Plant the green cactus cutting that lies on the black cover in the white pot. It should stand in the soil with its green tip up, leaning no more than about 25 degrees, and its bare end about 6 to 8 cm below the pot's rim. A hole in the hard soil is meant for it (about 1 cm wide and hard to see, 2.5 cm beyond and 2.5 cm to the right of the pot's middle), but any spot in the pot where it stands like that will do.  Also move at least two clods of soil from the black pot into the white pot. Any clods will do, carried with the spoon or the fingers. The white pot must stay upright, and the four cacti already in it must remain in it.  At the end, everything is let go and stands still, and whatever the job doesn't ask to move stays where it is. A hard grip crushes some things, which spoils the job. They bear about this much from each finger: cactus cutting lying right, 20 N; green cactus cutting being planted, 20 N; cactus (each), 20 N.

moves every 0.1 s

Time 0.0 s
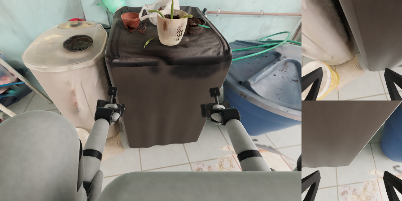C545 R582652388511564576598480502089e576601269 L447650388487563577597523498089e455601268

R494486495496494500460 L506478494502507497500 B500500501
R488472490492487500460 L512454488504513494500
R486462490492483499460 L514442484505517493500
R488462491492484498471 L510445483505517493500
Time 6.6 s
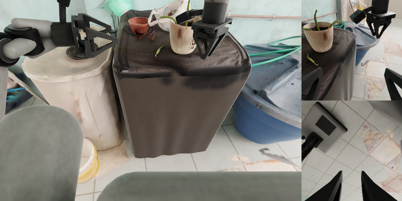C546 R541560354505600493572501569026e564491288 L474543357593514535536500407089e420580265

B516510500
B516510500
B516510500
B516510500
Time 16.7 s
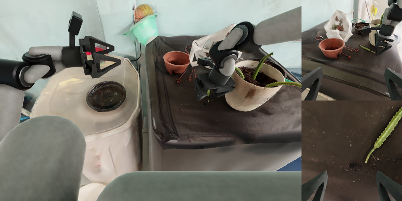C546 R553600350493599514597504524069e585502287 L476558355592514537537499407089e425586256

hold
hold
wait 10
R502508504502503498479
R504514506504505497479
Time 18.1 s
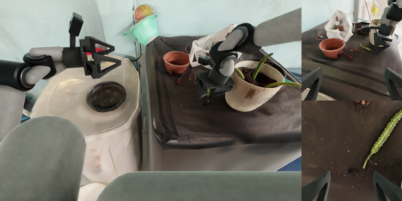C546 R552604354493598518598503521053e583505290 L474562357592514537537500407089e423588257

R503512500502504497488
R498506500500503497500 L499496500
R498502503501503497500 L499498500
R500502503501503497500 L498502500
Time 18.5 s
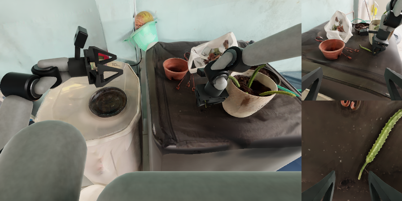C546 R552613354496598521599501516047e579508292 L473565356592514536536500407089e422587254

R500503497499502497500 L499504500
R500503501 L500505500
R500505503 L500506500
R500507503 L500505500
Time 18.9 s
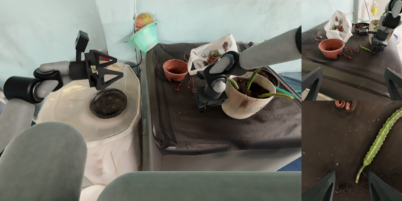C546 R554617356497598521599500515047e580510294 L474568356592514536536500407089e425588252

R498505500500500499479 L500503500
R497503498500500499479
R499502497499500499469
R499502496499500498482
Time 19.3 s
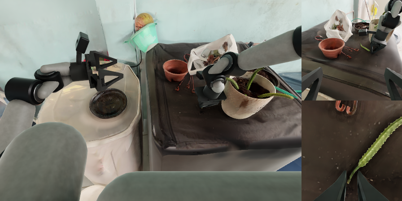C546 R554617356496597522599500515009e580511295 L474569356592514536536500407089e425588252

R499502496499500498491
R500502496
R500501497
R501501497
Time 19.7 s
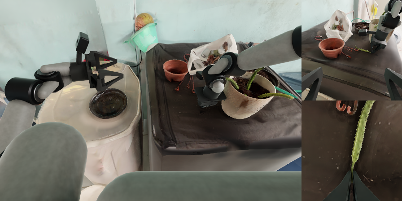C546 R554618356497597522599500515003e580511295 L474569356592514536536500407089e425588252

R500501498
hold
R501501498
R501501498
R501500498
R500501498
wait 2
R501500498
R501500498
hold
R501500492498496500500
R501500485496491500500
R500500479494487499500
R499501477493487500500
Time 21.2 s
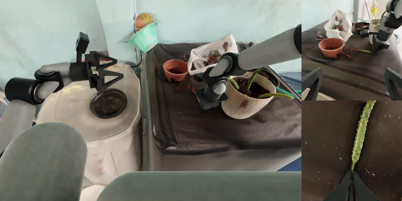C546 R554618352496598518596498528003e579509294 L474569356592514536536500407089e425588252

R499501479494485500500e506496496
R499501480494484499500e506496496
R499501482494484499500
R498501483494485499500
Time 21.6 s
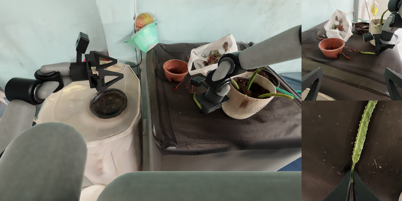C546 R554618347496599512587498549003e580507293 L474569356592514536536500407089e425588252

R498501487495491500500
R499501488496491500500
R499501488496488499500
R498501487496489499500
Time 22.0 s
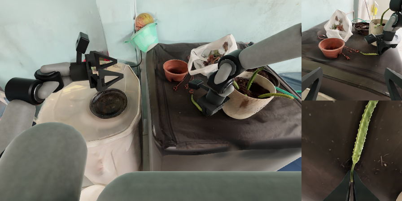C546 R554618345496599509579498561003e579506292 L474569356592514536536500407089e425588252

R498501487496489499500
R498501486495488499500
R498501487495489499500e506501499
R497501490496494500500e507503500
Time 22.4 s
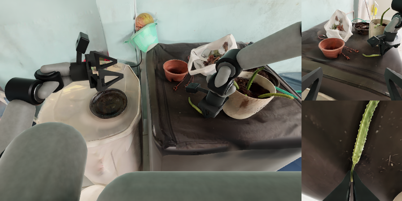C546 R554618342498600505569497572003e579505292 L474569356592514536536500407089e425588252

R497502492497499502500
R498501494
R497501494
R497501494
R497501494
R497501495
R498501495
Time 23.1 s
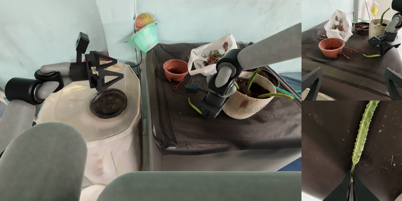C546 R554618342497600505569498573003e580505292 L474569356592514536536500407089e425588252

R498501496
R498501496
R498501496
R497501496
R498501496
R498501496
R498501497
R498501496
R498501496
R498501496499500500513
R498501496499500500513
